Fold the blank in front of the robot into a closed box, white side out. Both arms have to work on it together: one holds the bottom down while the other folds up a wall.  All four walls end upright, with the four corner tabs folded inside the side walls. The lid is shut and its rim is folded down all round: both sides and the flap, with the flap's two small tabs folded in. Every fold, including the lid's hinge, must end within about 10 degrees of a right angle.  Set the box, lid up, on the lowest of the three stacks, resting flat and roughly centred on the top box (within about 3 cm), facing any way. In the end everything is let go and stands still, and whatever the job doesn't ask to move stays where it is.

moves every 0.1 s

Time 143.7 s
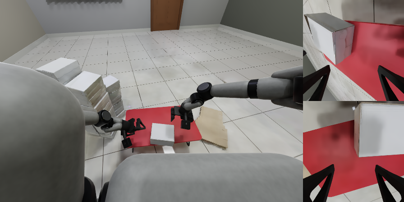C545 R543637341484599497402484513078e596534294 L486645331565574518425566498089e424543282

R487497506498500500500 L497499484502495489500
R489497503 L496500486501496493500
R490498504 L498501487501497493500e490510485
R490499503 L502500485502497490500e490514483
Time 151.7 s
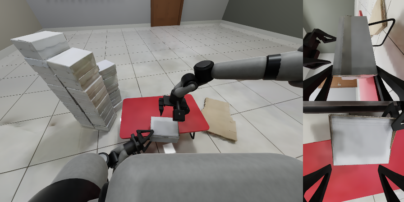C545 R522609328487599491401487504089e594521290 L501625313585504553496600499073e462607212

R502503486502501500500 L500500500500500500495
R502503488503501499500 L500501499500500500495
R502502487 L500501499500500500495
R502501488502501500500 L500501499500500500495
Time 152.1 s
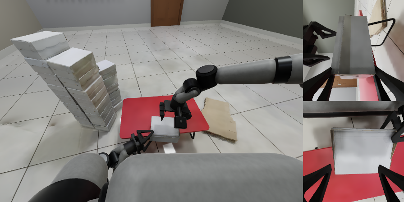C545 R523610323488599494401488504089e596519287 L501625313585504553496600499068e463607212

R502502488503502500500 L500501499500500500495
R502503488 L500501500500500500495
R501504488502501500500e507503493 L500501500500500500507
R500504489e507504494
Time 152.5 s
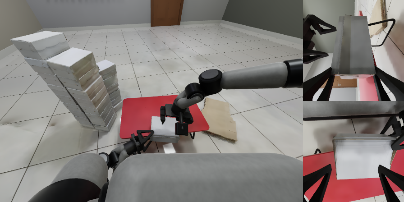C545 R523611318488599498401488504089e599518284 L502625313585504553496600499068e463607212

R500505488501501500500
R501506490501501499500
R501505490501501499500
R500504492
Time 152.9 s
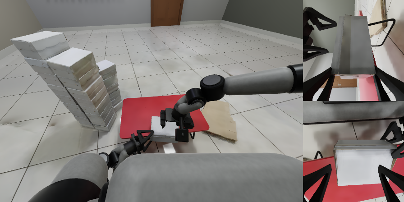C545 R523612313488599499401488505089e600518282 L502625313585504553497600499068e463607212

R501504493501501500500
R501503494
R500503494501501500500
R499502496
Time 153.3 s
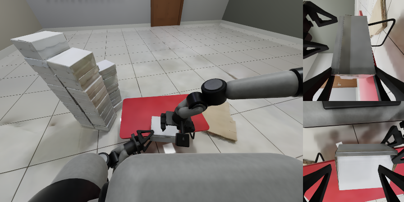C545 R523613310488599500401488506089e601518281 L502625313585504553497600499068e463607212

R499503498
R500505501
R500506501
R499507501
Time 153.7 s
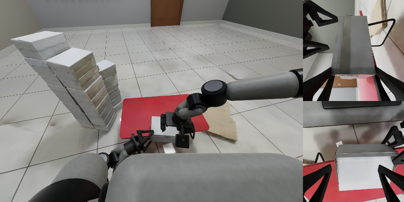C545 R523614310488599501401488506089e601519281 L502625313585504553497600499068e463607212

R499507500
R499507500
R500507501
R500508501
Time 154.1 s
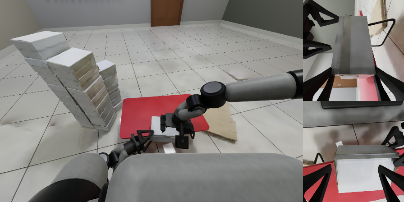C545 R523615310488599501401488505089e601519282 L502625313585504553497600499068e463607212

R499508500
R499508501
R499508501
R500507501
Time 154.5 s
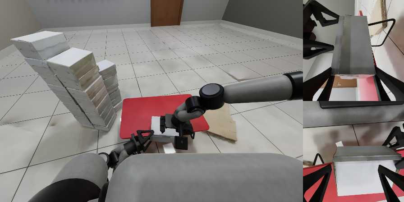C545 R523617310488599501401488505089e601520283 L502625313585504553497600499068e463607212

R500505501
R500504502
R500504501
R499503501
R500503501
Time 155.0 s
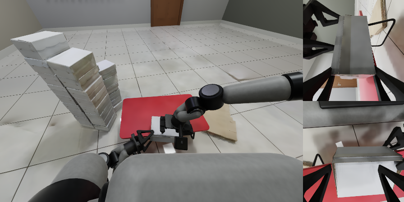C545 R523617310488599501401488505089e600521283 L502625313585504553497600499068e463607212

R500503501
R500502501
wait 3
R500502500
R500504501
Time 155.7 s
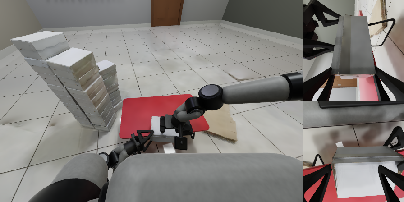C545 R523618310488599501401488506089e600521283 L502625313585504553497600499068e463607212

R498503501
R496502500
R496501500
R498501499
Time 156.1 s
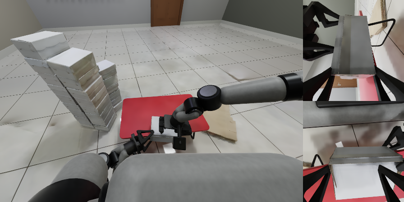C545 R522619311488599501401488506089e600522284 L502625313585504553496600499068e463607212

R500498499
R500494500
R500492500
R500490501
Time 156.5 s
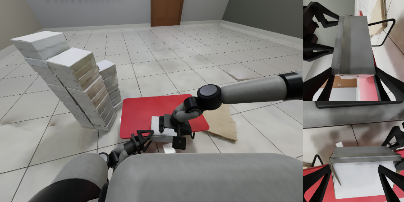C545 R522618311488599500401488507089e600522284 L502625313585504553497600499068e463607212

R501492499
R501496499
R502498499
R504498499
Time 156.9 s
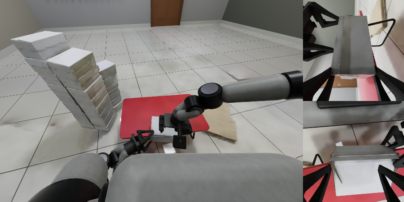C545 R522616311488599501401488506089e600521283 L502625313585504553497600499068e463607212

R506498499
R506498499
R504498499
R502498499
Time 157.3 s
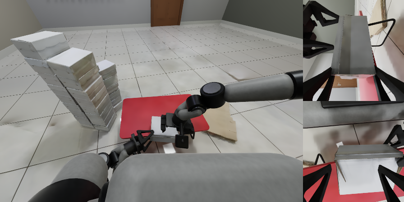C545 R524616311489599500401489507089e601520282 L502625313585504553497600499068e463607212

R500498498
R500498499
R500498499
hold
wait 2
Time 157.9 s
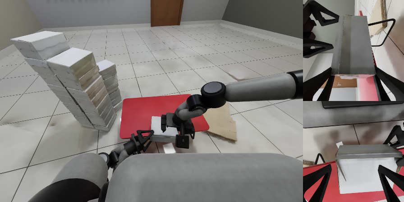C545 R524615311489599501401489506089e601520282 L502625313585504553497600499068e463607212

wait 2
R499503499501501500500
R499505499
R499507499
R499507500
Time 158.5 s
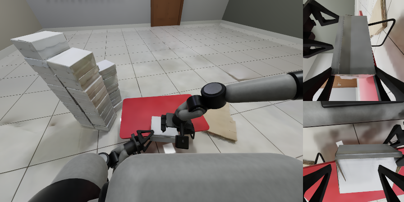C545 R524616311488599502401488506089e601520282 L502625313585504553497600499068e463607212

R499508500
R498509498
R499509499
R499508500
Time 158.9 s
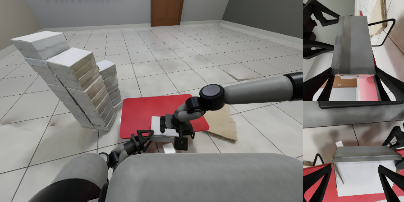C545 R523617310488599502401488506089e601521282 L502625313585504553497600499068e463607212

R498506501
R497505500
R497504500
R499504501
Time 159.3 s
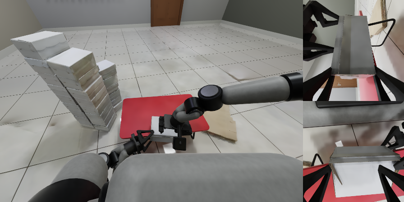C545 R522617310488599502401488506089e600521283 L502625313585504553497600499068e463607212

R499504501
R500504500
R500504500
R500504500
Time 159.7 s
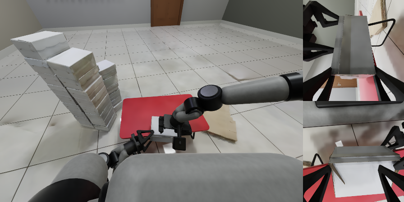C545 R521618310488599502401488506089e600521283 L502625313585504553496600499068e463607212

R500504500
R500503500
R500502500
hold
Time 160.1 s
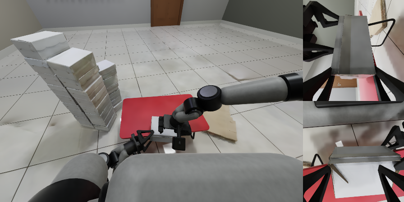C545 R521618310488599502401488506089e600522284 L502625313585504553496600499068e463607212

hold
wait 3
R503496500
R505490500
R505489499
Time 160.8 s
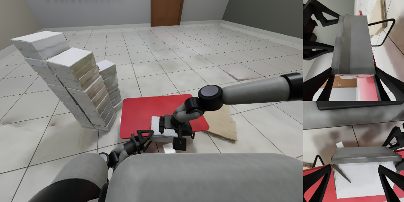C545 R523617310488599501401488507089e601521283 L502625313585504553496600499068e463607212

R508489503501500502500 L500501500500500500522
R511491502501499504500 L500501500500500500522
R514492504501500505500 L500501500500500500515
R512493504502500504500
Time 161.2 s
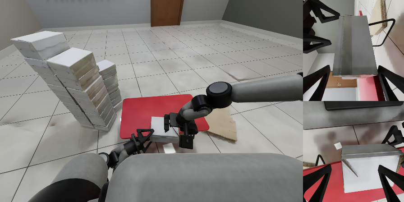C545 R527615310484599500402484508089e603518278 L502625313585504553496600499089e463607212

R512493504502500504495
R513492504502500504495
R514492504501500504495
R512493504501500504495
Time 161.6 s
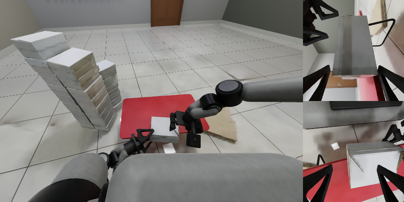C545 R531612310479598500403479507083e606516273 L502625313585504553496600499089e463607212

R511493504502500504495 L495501497
R514493506502500504495 L490501494
R516493506502500504495 L487501491
R515493507502500503495 L489501490
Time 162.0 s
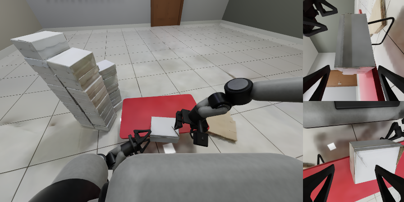C545 R535610311473596501404473507076e608515268 L498625312584504554496600499089e462607211

R509495505502500501495 L489500490
R504497505502500500495 L489500490
R501498503501500500495 L488500489
R501498503501500500495 L489501490
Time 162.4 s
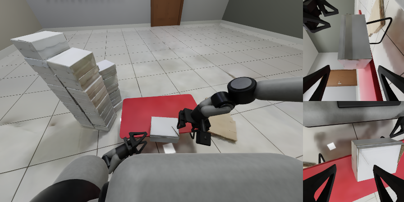C545 R537610311473596501404473507069e608514267 L493625309584504554496600499089e460605209

R501498503501500500495 L490497493498504507500
R501498503502500500495 L491494496496507514500
R501499502501500500495 L491492499496509518500
R500500501501500501495 L491492501497509518500
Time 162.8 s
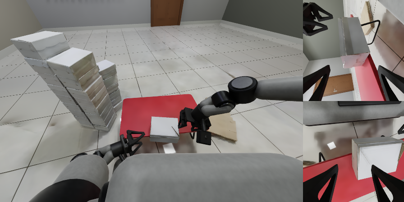C545 R537609312473596502404473507062e608514267 L489622307586521546479598494089e453603209

R499500500500500501495 L490492501497509518500e454484509
R500501499500500500495 L490492500496509518500e452480510
R500501499500500500495 L491492502496509519500
R500501500500500500495 L493491503496509519500
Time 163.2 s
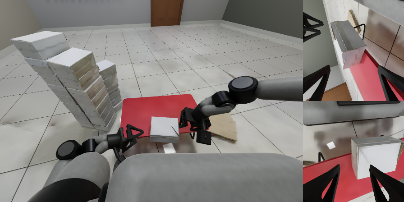C545 R537609312472596503404472507055e608514266 L485619307583544535456589492089e436596214

R501501500500500500495 L496490505496509519495
R500501500500500500495 L498491507496509519495e464479528
R500501500500500500495 L502492508496509519495e469480532
R500501500500500500495 L503491510497508518495
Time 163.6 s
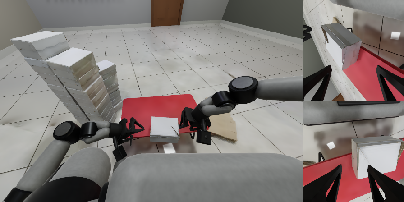C545 R537609312472596503404472507048e608514266 L485615310571566523434574493082e422587225

R500501500500500500495 L507493509497509518495
R500501500500500500495 L508496508496509519495
R500501500500500500495 L510499507496509519495
R500501500500500500495 L510499509497508518495
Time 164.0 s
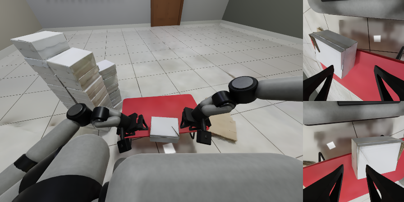C545 R537609312472596503404472507041e608514266 L488615312555583509417555497074e414579240

R500501500500500500495 L512497512498507517495
R500501500500500500495 L509499512499508518495
R500501500500500500495 L502499509501505512495
R500506500500500500495 L500498511501502509495
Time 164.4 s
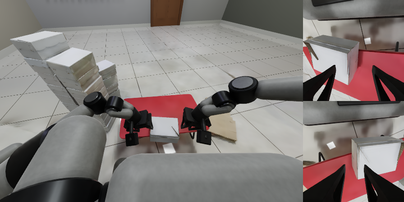C545 R537609312472596503404472507034e608514267 L493615314539592502408539504066e413574255

R499511500500500500495 L502502507499502509495
R498514499500500500495 L505501507499504510495
R498514498499500500495 L504499508500503508495e501483525
R499513497499500500495 L502502507500501504495e497481517
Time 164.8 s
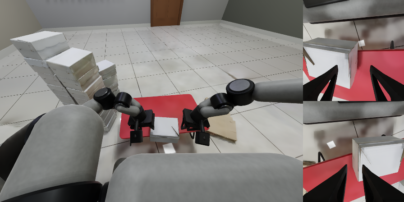C545 R537612313473596504404473507027e608515268 L495615315530596498405530508058e415572262

R499512499499500500495 L498503506501500502495
R499512498499500500495 L497508503500499502495
R498512498499500501495 L500508499500499501495
R498511498499500501495 L500508500500499500495e497490503
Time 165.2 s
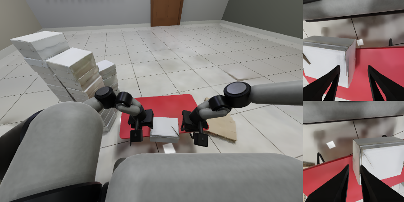C545 R537615313472596503404472507020e608517269 L495617316528596499404528507051e414569263

R499511498499500500495 L501507499499500500495e497488504
R499509498499500500495 L497504502500500501495
R499509498499500500495 L496504504501499502495
R500509498500500500495 L498505501500499501495
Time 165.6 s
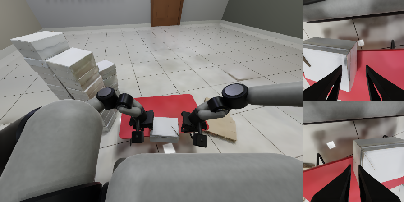C545 R537617313473596503404473506013e608518271 L495618316528596499404528508043e414567264

R499509498500500500495 L498506501500499500495
R499509497499500500495 L498507502500499500495e499495502
R498509497499500500495 L500508500499500500495e499494502
R499510498499500500495 L498506500500500501495
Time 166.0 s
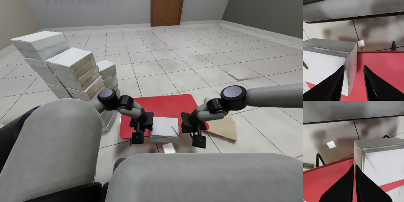C545 R536618313473596503404473506002e608519271 L496620316528596498404529508035e414566265

R499510498e502510502 L498504502501499501495
R500510498e503510502 L499505500500499501495
R499508498 L499506500500499500495
R501506498 L500505499500500500495
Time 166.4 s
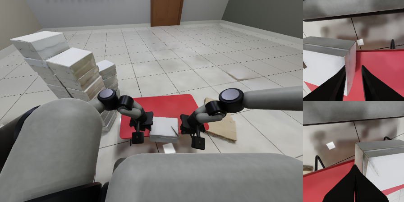C545 R536621313472596502404472506000e608521272 L495621317528596500404528507027e414566265

R500504499 L500504499499500500495
R500503500 L499502500499500500495
R500503499 L500502499499500500495
R500503499 L500502499500500500495
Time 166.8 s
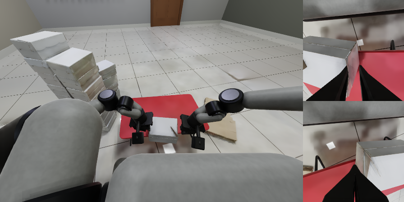C545 R536621313472596502404472506000e608521272 L495622317528596499404528507019e414567265

R500503499 L500502499500500500495
R500503500 L500501499500500500495
R500502500 L500501500500500500495
L500502500500500500495
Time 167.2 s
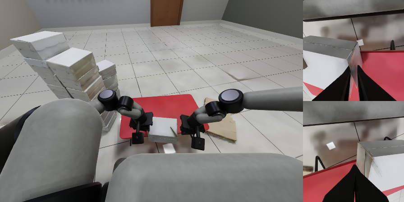C545 R536622312472596502404472507000e608522272 L495622317528596499404528507011e414567265

L500502500500500500495
L500501499500500500495
L500501500500500500495
hold
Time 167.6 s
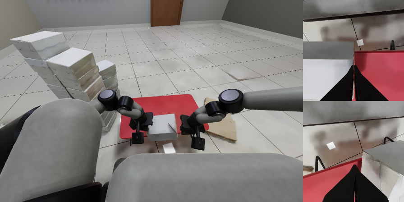C545 R536622312473596502404472507000e608522272 L495622317528596499404528507001e414567265

hold
hold
L502500500501500505500
L503500500501500510499
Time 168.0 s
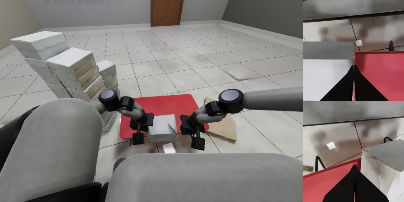C545 R536622312473596502404472507000e608522272 L495622316524597499403524507001e414566266

L505499502502501512499
L505499502502501511499e507490518
R506499500 L505499503502500509499e505484518
R511497499 L501499505502499507499
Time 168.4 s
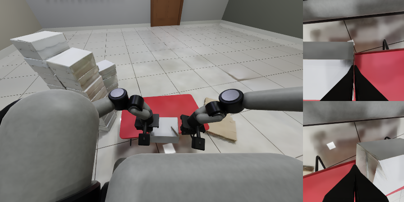C545 R537622312473596502404473507000e608521272 L497622315510599500401510508001e417564271

R515496499 L500499506502499506499
R512496500 L501500504501500505499
R512497500503503508540 L502500503501500505499e504485513
R513497500505507514540 L502500503501499505499e504480515
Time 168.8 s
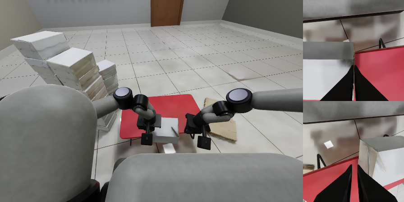C545 R542619314467594507406466507020e610519267 L498622316503600501400503509001e418562275

R517499499505509516540 L500500504501499503514
R514501495504509517536 L500499505501499502511
R510501499505508517523 L500499503501500501509e501485507
R509502503505509516511 L500498502e501479507
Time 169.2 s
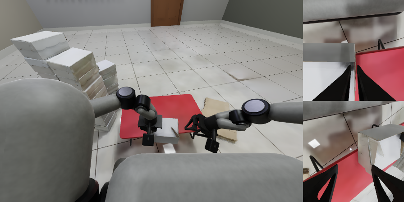C545 R546618314447582519418444513064e613519259 L499622315501600500400501509011e419557277

R504504503503507512500 L499490507
R500505500501504508500 L498486507
R496504500501503507500 L498485503
R497504501502503507500 L497485503e499472504
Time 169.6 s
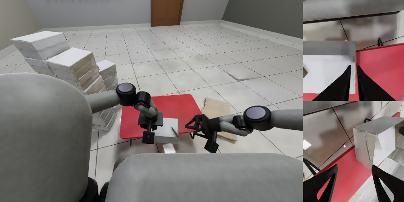C545 R546619316439575526426434516065e614521259 L499618315501600501400501509011e419551279

R496504501502503507500 L498483504e500467504
R497504499500502505500 L497486505
R494504500501503508500 L498491511500498494500
R492504503503505512500 L502494514499498488500
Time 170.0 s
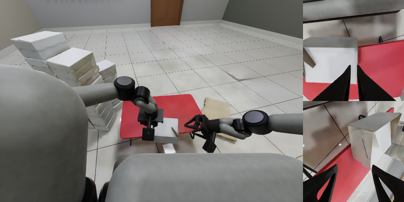C545 R544619318433568531434427517065e614523260 L500612317507600501401507509011e418543279

R492505503503505511500 L500495516499498488500e496492495
R491505502502505511500e505519502 L500499511498499488489e497494496
R491503504503506512500e505522502 L501496514499499487489
R492504500503505512500 L501497514499499488500
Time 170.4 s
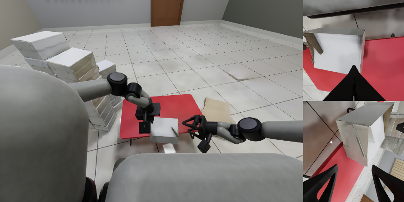C545 R541620320427555540447417517065e615530262 L501611322525597499403524508000e417542278

R492506498502504511500 L501499514499499489500
R492503503503504510500 L502503510499499489500
R493502505503504510500 L502503510499499490500
R494502503502504509500 L501503509499499492500
